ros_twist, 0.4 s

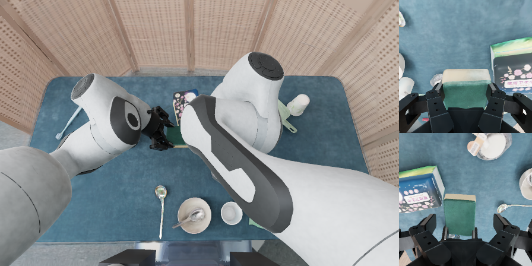R 471 -24 248, 0 32 -95, -100 -5 -2, 85. L 479 78 181, 0 -46 -89, 100 4 -2, 57. Camera 230 -18 856, 36 0 -93, 2 -100 1

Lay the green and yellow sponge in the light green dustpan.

right_twist: {linear: {x: 0.000, y: 0.000, z: -0.005}, angular: {x: 0.00, y: 0.01, z: -0.01}}
right_gripper: {position: 0.085}
left_twist: {linear: {x: 0.001, y: 0.000, z: 0.001}, angular: {x: -0.02, y: 0.00, z: 0.00}}
left_gripper: {position: 0.017}
